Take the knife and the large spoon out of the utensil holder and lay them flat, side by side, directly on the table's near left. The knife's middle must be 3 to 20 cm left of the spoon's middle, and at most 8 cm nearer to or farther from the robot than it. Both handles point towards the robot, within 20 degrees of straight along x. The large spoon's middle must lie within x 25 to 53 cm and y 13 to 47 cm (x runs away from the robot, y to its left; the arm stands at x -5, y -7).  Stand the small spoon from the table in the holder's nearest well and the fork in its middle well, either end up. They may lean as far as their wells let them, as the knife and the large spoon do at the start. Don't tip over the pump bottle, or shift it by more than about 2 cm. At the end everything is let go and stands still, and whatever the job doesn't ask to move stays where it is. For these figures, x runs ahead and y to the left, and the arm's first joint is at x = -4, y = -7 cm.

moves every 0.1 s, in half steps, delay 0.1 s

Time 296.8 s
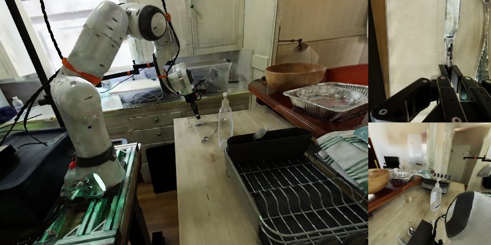C526 R510622512527596495503494400010e460486429

R505526535512498500490
R504522537513498498490
R504516537513498498490
R502512536513500498490
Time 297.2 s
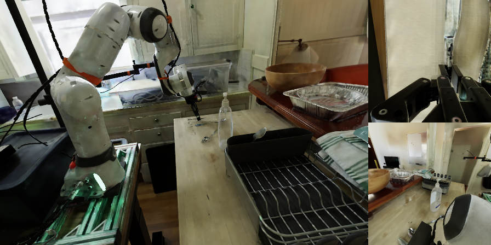C526 R511624512527596495504494400010e461487430

R502510536512500500490
R503510534512500500490
R503510534512500500490
R502510529512500500490
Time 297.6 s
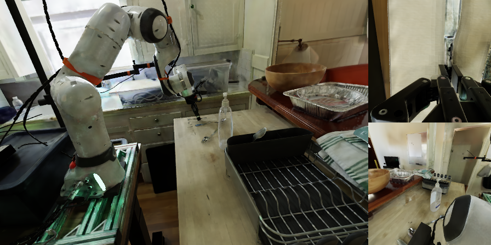C526 R511625514527596498505496400010e461488431

R500510519507502500490
R501506510
R502502504
hold
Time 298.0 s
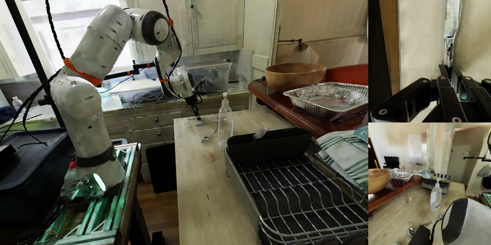C526 R511626516528596501504499400010e462489431

hold
hold
R498500496500500500525
R497498498500500500525
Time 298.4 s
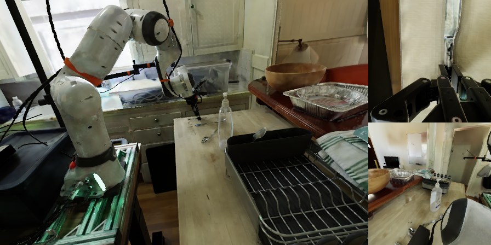C526 R511626516528596501504500400010e462489431

R498498496500500500525
R498498496500500500515
R498498496500500500506
hold
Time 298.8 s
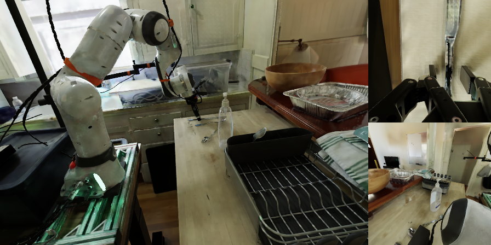C526 R511626517528596501504500400035e462489431

R498498496
R498498496
R498498496
hold
hold
hold
R501496498
R501496498
R501496498
R501496498
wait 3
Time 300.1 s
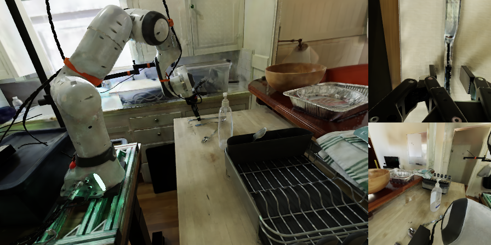C526 R511626516528596501504500400035e462489431

hold
R497478498
R494456499
R498440492499516502500
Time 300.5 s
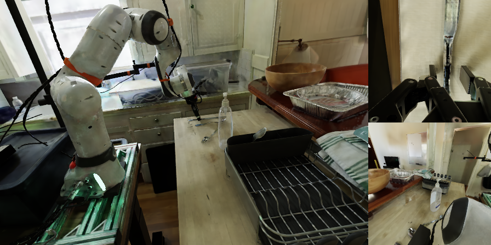C526 R511624516528596501504500400035e461488431

R498432485499532502500
R499440474498546503500
R499452469497552505500
R500464465496556507500
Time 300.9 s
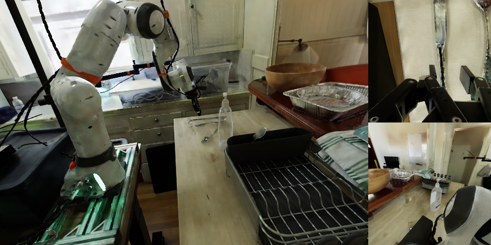C526 R514615514530595498487502401035e459483429

R500472465498558508500
R503478464498558508500
R507480465497558505500
R512482463497558505500
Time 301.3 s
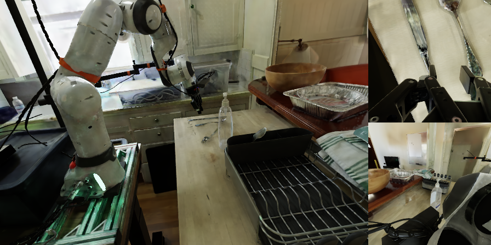C526 R515611509527596490460502408035e457480427

R514482464497558505500
R515484467497558505500
R514486469499558506500
R514488469499558506500
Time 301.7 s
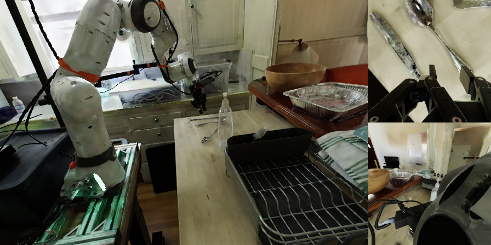C526 R518608503523596484436503423035e457479426

R514490469499558506500
R512492468499558506500
R512492468499558506500
R512494468498558508500
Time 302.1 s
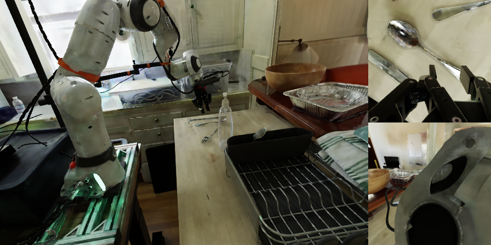C526 R522607497518596479417503445035e457479425

R512496468498558508500
R511498469499558509500
R511500469499558509500
R511504469499558509500
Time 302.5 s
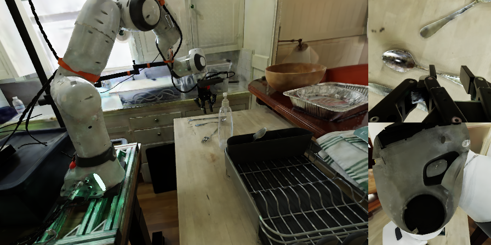C526 R525605491511596475404504471035e458479425

R513508470499558509500
R512512472499558509500
R511516474501558510500
R512520477501558510500
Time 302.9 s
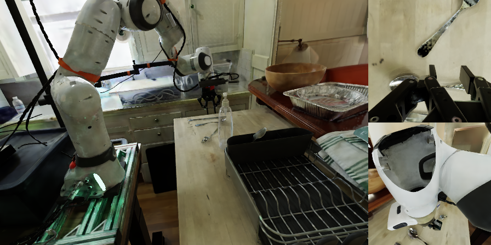C526 R528605485504596474400504499035e459479423

R512526477501556510500
R512530479501556510500
R510534483501556510500
R504530493501540510500
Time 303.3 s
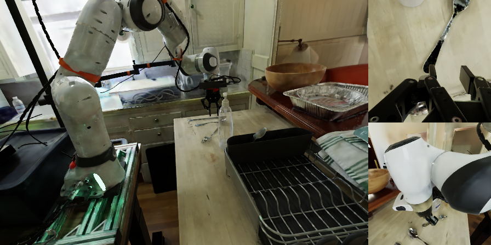C526 R531607479497597475404504527035e461480422

R502528497501536510500
R500528500501534510500
R499526502501532510500
R501526503501526510500
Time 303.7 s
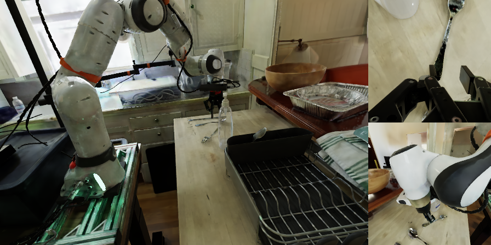C526 R533609476493597476410504543035e463481422

R500526504503524511500
R500528504503526511500
R500528504503526511500
R499528506501522510500
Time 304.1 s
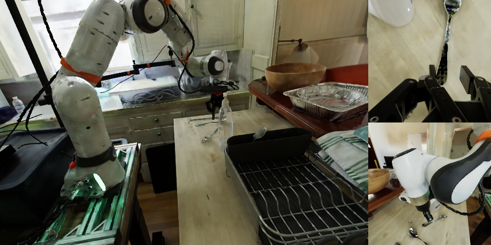C526 R534610475490597478416504554035e464482421

R497524510501514510500
R494520515501508510500
R493516517503506511500
R493516517503504511500
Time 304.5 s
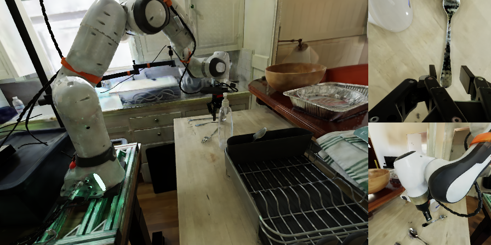C526 R534611474489597478419504558035e465483421

R493514517503502511500
R496514514501500510500
R497510512500498507500
R499506509
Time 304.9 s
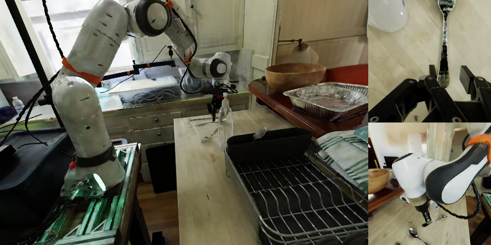C526 R533613475485596478420501560035e466485422

R499500506
hold
R498494499
R498496496
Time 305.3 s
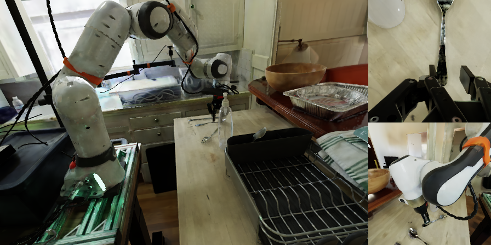C526 R534614476484596479419500559035e467487423

R498496496
R498498496
R498498496
R497498498
R498498496
R498498496
R498498496
R498498496
R498498496
R498496496
R497496498
R498496499
hold
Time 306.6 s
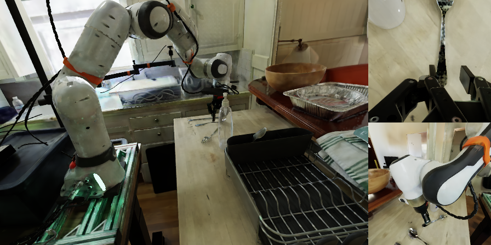C526 R533613476484596479419500559035e467486422

hold
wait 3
R502516501
R502532501
R503546502502500497500
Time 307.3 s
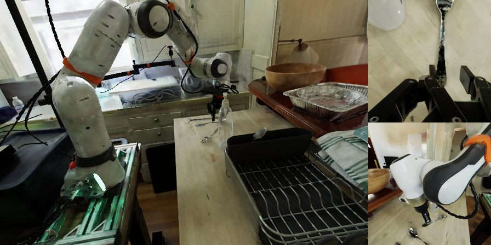C526 R532613475483596478419499559035e467486422

R507556504
R510558506
R511550504
R516544505
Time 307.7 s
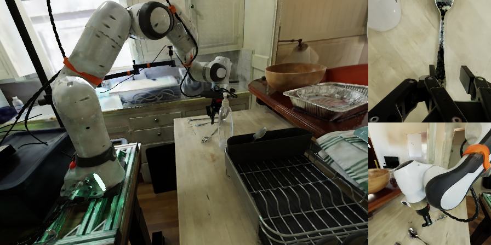C526 R531619475484596479419499559035e468487423

R516538505
R518536506
R519532504
R519530504
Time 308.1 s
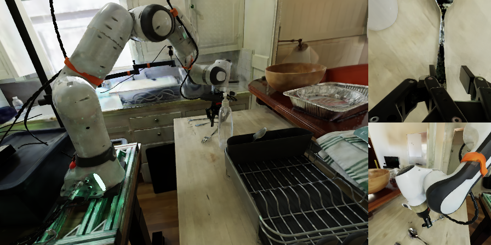C526 R531622475483596479419499559035e468489423

R520530505
R520528505
R520528505
R520526505
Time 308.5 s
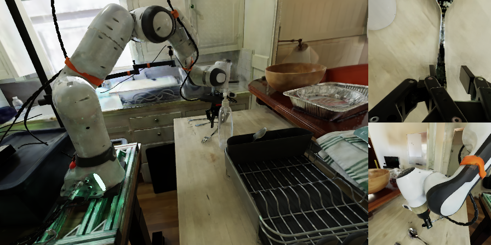C526 R531623475483596479419498559035e469490424

R520526505
R523524504
R523522504
R523520504
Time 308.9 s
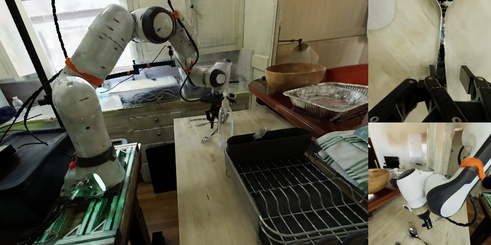C526 R530624475483596479419498559035e469490424

R522518506
R522518506
R520518505
R517514503
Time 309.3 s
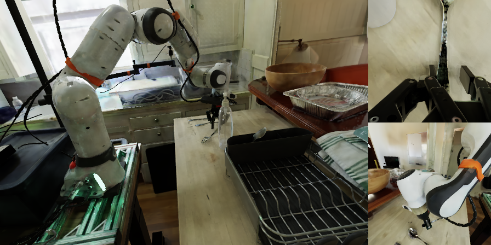C526 R532626475484597480419499559035e469491424

R510508503
R503504502
hold
R497502498
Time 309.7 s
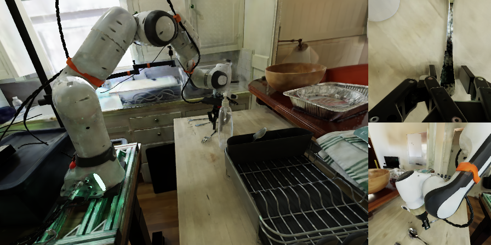C526 R534626476485597480419500559035e470493424

R497502498499500502465
R497502498499500502465
R497502498499500502468
R493504496499500502478
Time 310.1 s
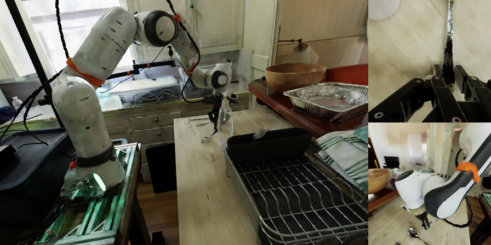C526 R534626476486597480419500559020e470493424

R493504496499500502480
R493504496499500502480
R493504496499500502480
R493504496
R493504496
R493504496
R493482496
R493460496
R492420493502504497490
R490380489505508491490
R485336482509514485490
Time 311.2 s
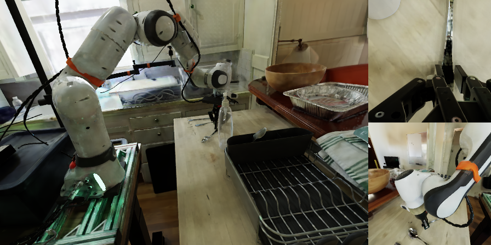C526 R535623477487597481420501560020e469489423

R478358478507512488490
R469346470509514485490
R467344462513518482490
R467332457515520479490
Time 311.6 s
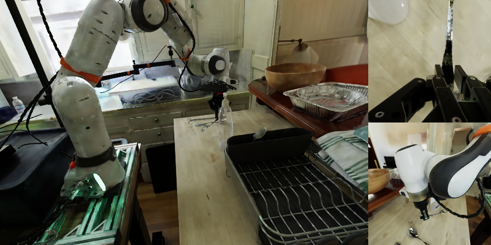C526 R536604477494599485425505566020e461478418

R468366460512516484490
R468360456513516482490
R472356453515518479490
R479342446517520475490
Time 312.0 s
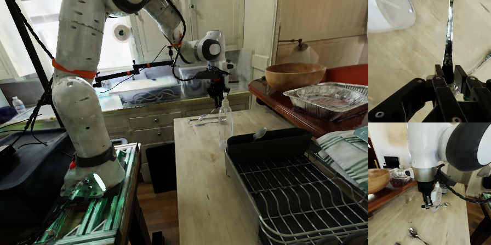C526 R536585474503600491431509572020e451466410

R484328437518522473490
R480368444514516480490
R484370437514516480490
R491372432514516480490
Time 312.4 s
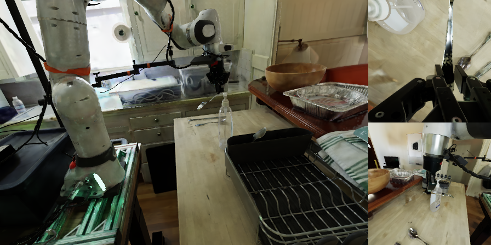C526 R537564468514599497440511579020e440457401

R505364421514520476490
R515352411516522472490
R523354402517522471490
R527360395517522471490
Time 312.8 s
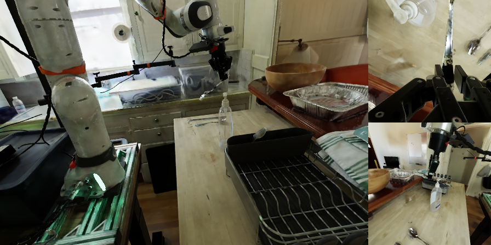C526 R543545459525597502450511586020e430453393

R537374387516520472490
R544388382516520472490
R544412391513518475490
R541434403512516477490
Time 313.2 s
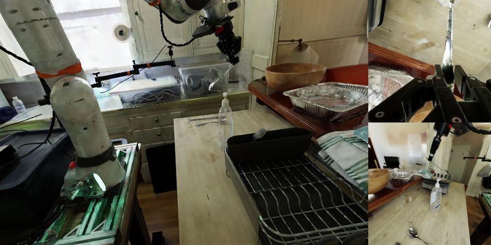C526 R552528443539592506462510592020e422451386

R535450416509514480490
R522464439509508485490
R524470440508508486490
R529472436509510485490
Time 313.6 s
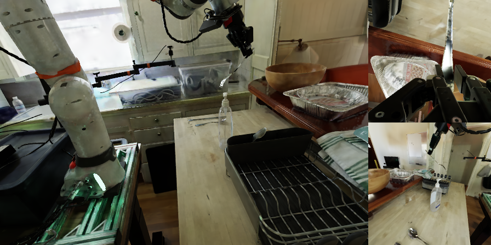C526 R560523432546588507470509595020e420451383

R537472426508510482490
R529478436506508485490
R533486436506508485490
R539490435506508485490
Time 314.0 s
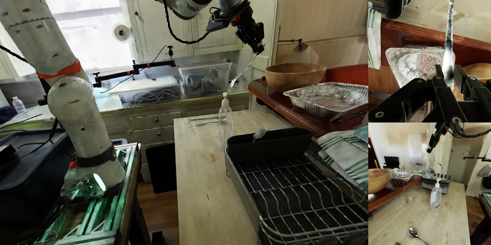C526 R567520423553584507476507597020e421451382

R549494429507510483490
R540498440508508486490
R545506440508508486490
R546512441509508485490
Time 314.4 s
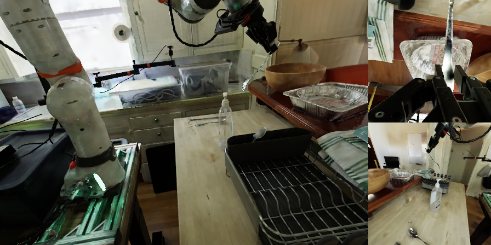C526 R574520413560580506483506598020e424451382

R553518438510510483490
R542516448510506487490
R542526448509506489490
R544532449507504488490
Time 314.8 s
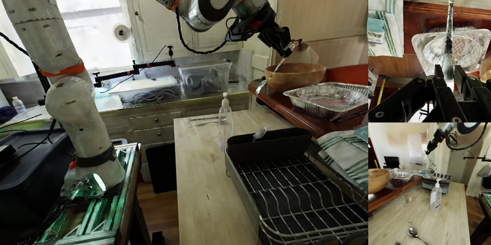C526 R582524405565576506488502599020e429452383

R549540445507506488490
R537534452506504490490
R533546457502502492490
R530554462
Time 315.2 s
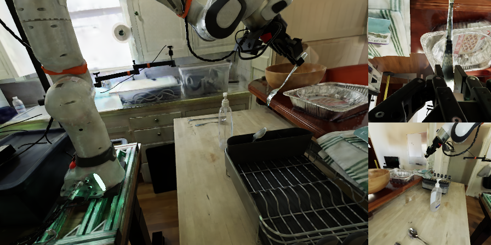C526 R589531399568573506492500600020e436454385

R531564460
R524550468
R516556477
R511560486
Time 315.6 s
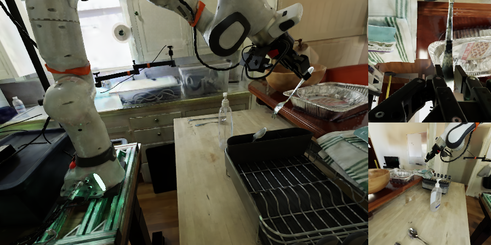C526 R592542394569573505493500600020e443456387

R507544492
R497554494
R490562494
R488544493
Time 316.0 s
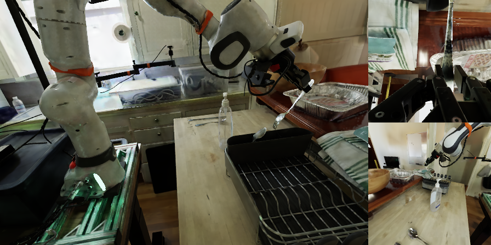C526 R593552394569572506492499600020e449459387

R479554492
R471558490
R466560491
R465562489
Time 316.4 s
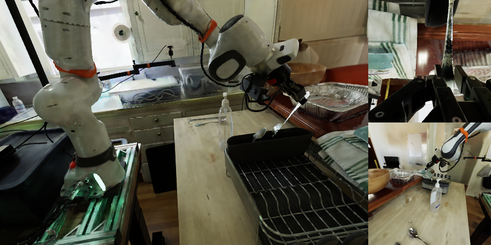C526 R591562394569572507492499600020e454462384

R465556489
R469546489
R473536491
R478524494
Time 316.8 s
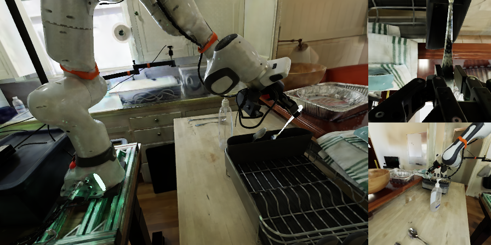C526 R587572393569572506493498600020e458464380

R480516495
R482510494
R484506495
R484504495
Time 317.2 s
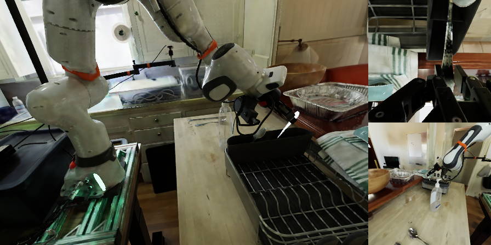C526 R586577393569572506492499600020e460466379

R484504495
R484506495
R487502495
R490498494
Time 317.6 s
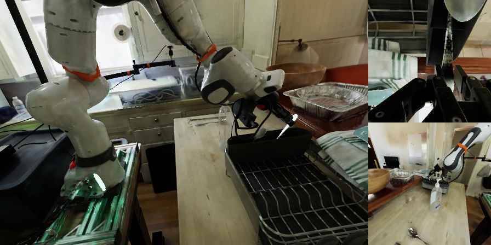C526 R584579393569572506492499600020e461467378

R491492495
R491492495
R491492495
R491492495
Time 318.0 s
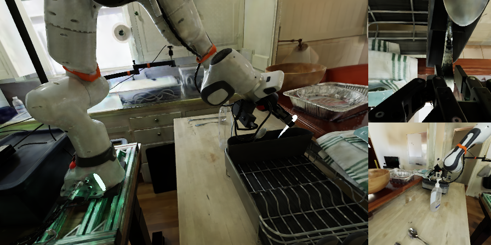C526 R584579393569572506492499600020e461467377

R491492495
R493492496
R495492497
R494494499
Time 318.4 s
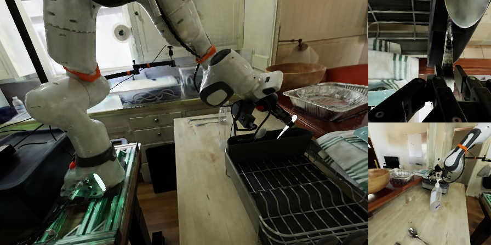C526 R584579392570571506492499600020e461467377

R496494500
R496494500
R497494498
R498494499
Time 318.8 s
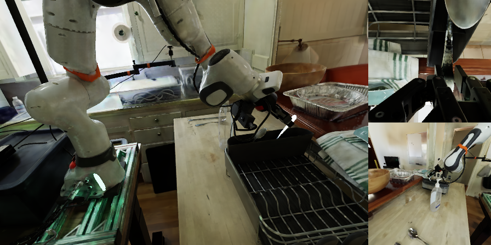C526 R584579392570571506491500600020e461466377

R498496499
hold
hold
hold
